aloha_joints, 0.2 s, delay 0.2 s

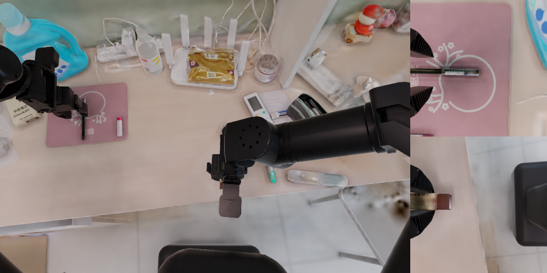R joints 58 -159 -47 -122 -7 0 50, 311 -37 50, -1 1 -100, 4 100 1, 22. L joints 63 134 40 -62 143 63 22, 504 423 58, 8 1 -100, 12 -99 0, 40. Camera 167 11 849, 32 1 -95, 1 -100 -1
[1.102, 2.342, 0.690, -1.077, 2.502, 1.097, 0.378, 0.42, 1.017, -2.777, -0.817, -2.127, -0.127, 0.006, 0.871, 0.24]

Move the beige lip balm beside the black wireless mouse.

[1.102, 2.342, 0.690, -1.077, 2.502, 1.097, 0.378, 0.43, 1.056, -2.870, -0.888, -1.891, 0.429, -0.711, 0.667, 0.12]
